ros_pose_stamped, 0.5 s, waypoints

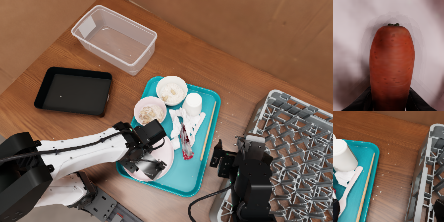R 346 -63 189, 77 31 -56, 38 -92 2, 88. L 181 180 24, -2 1 -100, -100 6 2, 26. Camera 133 27 773, 31 21 -93, 55 -84 -1
right_pose: {position: {x: 0.3459, y: -0.0631, z: 0.1892}, orientation: {x: -0.865, y: -0.178, z: -0.462, w: 0.081}}
right_gripper: {position: 0.0882}
left_pose: {position: {x: 0.1811, y: 0.1804, z: 0.0244}, orientation: {x: 0.687, y: -0.727, z: -0.011, w: 0.003}}
left_gripper: {position: 0.0263}

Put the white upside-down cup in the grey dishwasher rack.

right_pose: {position: {x: 0.4141, y: 0.0561, z: 0.1926}, orientation: {x: -0.898, y: -0.296, z: -0.311, w: 0.099}}
left_pose: {position: {x: 0.1979, y: 0.1861, z: 0.1079}, orientation: {x: 0.691, y: -0.723, z: -0.005, w: 0.004}}
left_gripper: {position: 0.0216}
